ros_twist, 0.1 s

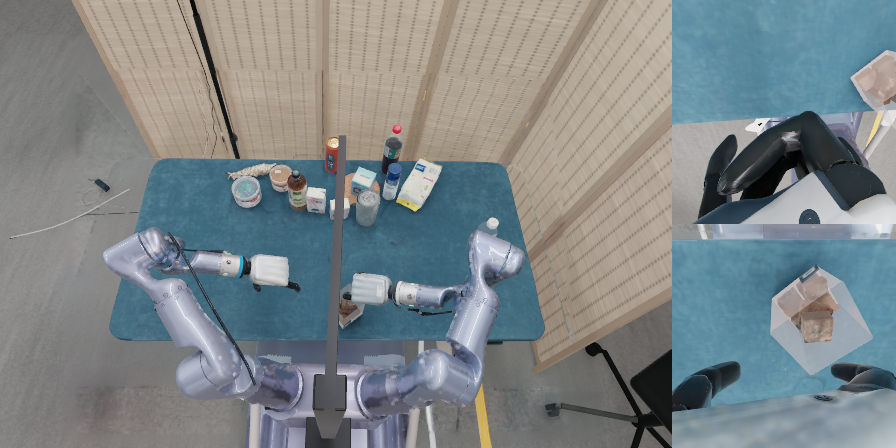R 281 -81 163, 16 6 -99, -5 100 5, 73, tips -14 85 127, -23 145 140, -27 79 86, -39 82 70, -56 79 65. L 272 163 187, -24 -4 -97, -1 -100 5, 97, tips 14 75 134, 26 160 137, 30 80 88, 41 82 68, 57 79 64. Camera -136 0 1289, 50 0 -87, 4 -100 2

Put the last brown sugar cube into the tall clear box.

right_twist: {linear: {x: 0.001, y: -0.104, z: 0.053}, angular: {x: -0.02, y: -0.03, z: 0.00}}
right_gripper: {position: 0.101}
right_thumb: {thumb_x: -0.004, thumb_y: -0.037, thumb_z: 0.022}
right_index: {index_x: 0.007, index_y: 0.043, index_z: -0.010}
right_middle: {middle_x: 0.000, middle_y: 0.000, middle_z: 0.000}
right_ring: {ring_x: 0.000, ring_y: 0.000, ring_z: 0.000}
right_little: {little_x: 0.000, little_y: 0.000, little_z: 0.000}
left_twist: {linear: {x: 0.000, y: 0.000, z: 0.000}, angular: {x: 0.00, y: 0.00, z: 0.00}}
left_gripper: {position: 0.101}
left_thumb: {thumb_x: 0.000, thumb_y: 0.000, thumb_z: 0.000}
left_index: {index_x: 0.000, index_y: 0.000, index_z: 0.000}
left_middle: {middle_x: 0.000, middle_y: 0.000, middle_z: 0.000}
left_ring: {ring_x: 0.000, ring_y: 0.000, ring_z: 0.000}
left_little: {little_x: 0.000, little_y: 0.000, little_z: 0.000}
